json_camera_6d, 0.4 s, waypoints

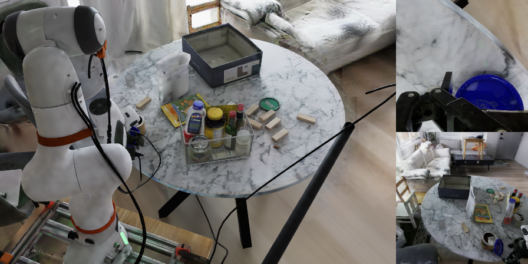R -271 54 1392, 5 40 92, -99 -10 10, 85. Camera 1058, -1 -70 -71
{"arm": {"position": [-0.271, 0.054, 1.392], "rotation": [-0.129, 0.914, -0.386, -0.990, -0.097, 0.101], "gripper": 0.085}}

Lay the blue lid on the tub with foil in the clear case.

{"arm": {"position": [-0.269, 0.061, 1.417], "rotation": [-0.132, 0.912, -0.387, -0.990, -0.101, 0.101], "gripper": 0.085}}
